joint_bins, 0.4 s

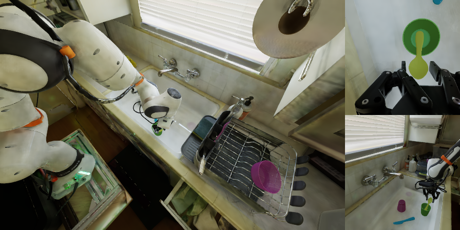R joints -24 24 3 -131 7 142 76, 443 -147 116, -18 18 -97, 95 -22 -21, 51. Camera 198 -474 837, 44 40 -81, 67 -74 0

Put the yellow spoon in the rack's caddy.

129 129 128 128 128 130 128 136
